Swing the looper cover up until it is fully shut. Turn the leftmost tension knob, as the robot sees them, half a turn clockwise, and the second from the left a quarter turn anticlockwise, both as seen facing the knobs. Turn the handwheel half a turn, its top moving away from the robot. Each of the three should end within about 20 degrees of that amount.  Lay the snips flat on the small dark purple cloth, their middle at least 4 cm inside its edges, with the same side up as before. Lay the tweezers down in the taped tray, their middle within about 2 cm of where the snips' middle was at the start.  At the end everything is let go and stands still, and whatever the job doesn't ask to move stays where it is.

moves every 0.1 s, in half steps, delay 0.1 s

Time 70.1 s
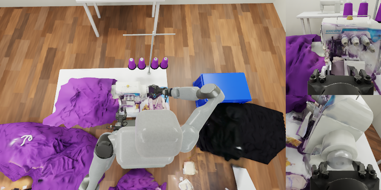C573 R512826366423559523497460591066e610704315 L456815319502543590600500498049e420755174

R500500506471500499500
R500500506469500499500e492504506
R500502506469500499500e492508506
R500502506471500499500
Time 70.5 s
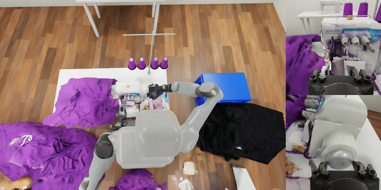C573 R512826365423563509496481598066e607704317 L456815319502543590600500498049e420755174

R502502507471502499500
R500502506469502499500
R500502506469500499500
R500502506471500499500
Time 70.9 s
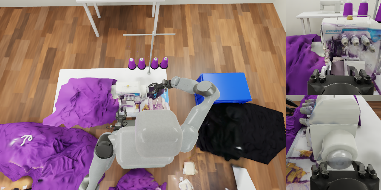C573 R513826365424564495497504600066e604706320 L456815319502543590600500498049e420755174

R500504506471500499500
R501504504473500500500
R501502502480500499500
R500502500486502499500
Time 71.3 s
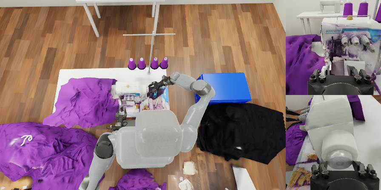C573 R513826365424563483496522597066e599710323 L456815319502543590600500498049e420755174

R500502500488502499500
R500502500492500500500
hold
hold
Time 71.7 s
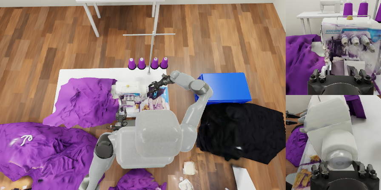C573 R513826365424562480497528596066e597711323 L456815319502543590600500498049e420755174

hold
hold
R500500500500500500490
hold
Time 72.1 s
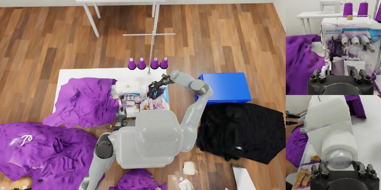C573 R513826365424562479497528596066e597711324 L456815319502543590600500498049e420755174

R500500500500500500524
R500500500500500500524
R500500498500500500519
R499500498500500500505
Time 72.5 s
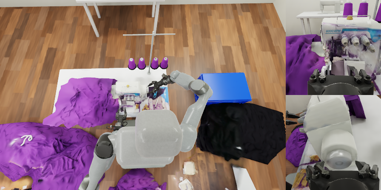C573 R513826365424562480497527596088e597711324 L456815319502543590600500498049e420755174

hold
hold
hold
R519484505
R538468512
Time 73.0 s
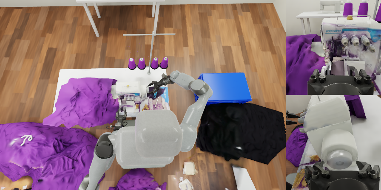C573 R513825364424562479496528596088e599710323 L456815319502543590600500498049e420755174

R563450522
R574440527
R550460523
R519484513
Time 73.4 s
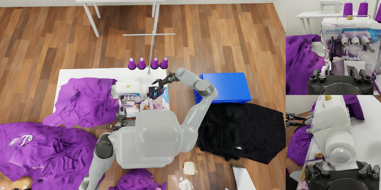C573 R525816368424562480497527596088e603706320 L456815319502543590600500498049e420755174

hold
hold
hold
hold
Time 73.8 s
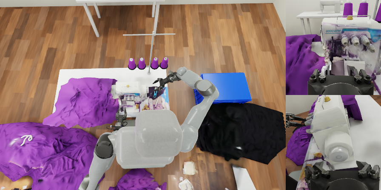C573 R525816368424562480497527596088e604705320 L456815319502543590600500498049e420755174

hold
hold
hold
hold
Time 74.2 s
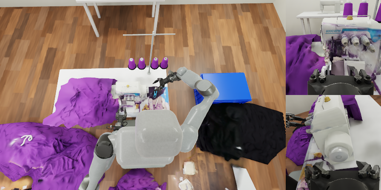C573 R525816368424562480497527596088e604705320 L456815319502543590600500498049e420755174

hold
hold
hold
hold
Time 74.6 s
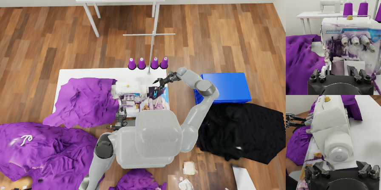C573 R525816368424562480497527596088e604705320 L456815319502543590600500498049e420755174

hold
hold
